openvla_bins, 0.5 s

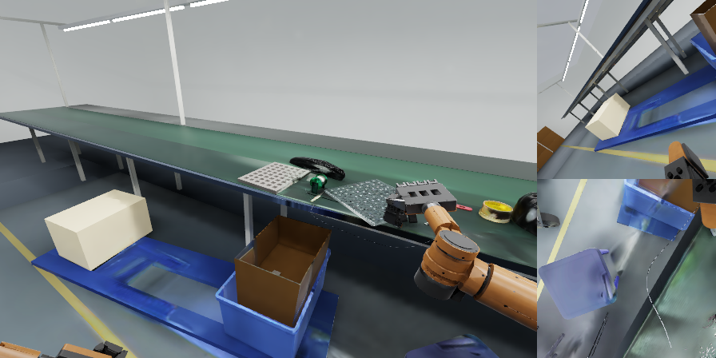R 447 142 858, 1 86 51, -75 35 -57, 31, tips -97 -79 144, -92 -108 145, -68 -125 145, -37 -90 43, -19 -109 34. L -491 529 763, -27 0 96, 96 -5 27, 151, tips -94 46 167, -183 208 115, -159 231 111, -37 91 42, -18 109 35. Base. Camera 491, -1 -92 -40

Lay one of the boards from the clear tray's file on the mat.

129 128 131 121 157 144 51 128 128 128 128 128 128 128 128 128 128 128 128 128 128 128 128 128 128 128 128 128 255 128 128 128 128 128 128 128 128 128 128 128 128 128 128 128 128 128 128
